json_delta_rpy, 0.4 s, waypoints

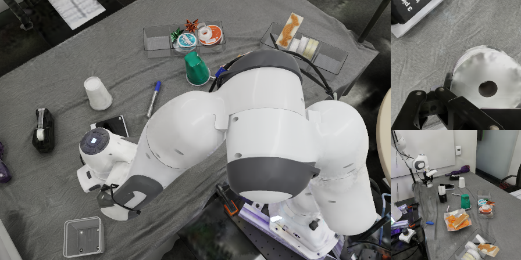R 382 353 77, -1 0 -100, -86 -51 0, 76. Camera 14 371 1055, 35 -29 -89, -65 -76 -1

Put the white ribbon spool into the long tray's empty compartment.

{"arm": {"position": {"x": -18.5, "y": -82.3, "z": 165.9}, "rotation": {"roll": -0.4, "pitch": -0.3, "yaw": -1.0}, "grip": 0.42}}
